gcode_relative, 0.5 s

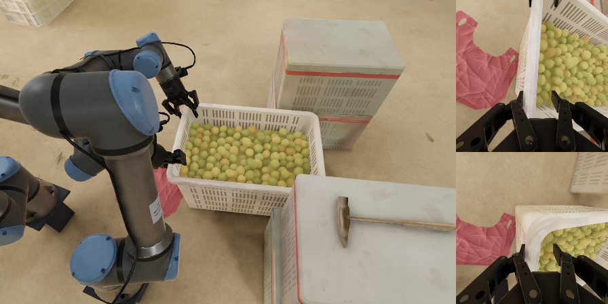R 555 -56 280, -3 -47 -88, 51 -77 39, 56. L 357 -161 289, 47 -14 -87, 52 -76 40, 56. Camera 42 -585 1073, 48 32 -82, 56 -83 0

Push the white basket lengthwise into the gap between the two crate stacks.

T1 G91 G1 X-0.7 Y-2.0 Z-0.4 A-1.0 B-0.7 C-0.1 S56.4
T2 G91 G1 X-0.4 Y-1.6 Z-2.1 A0.0 B0.0 C0.0 S56.2
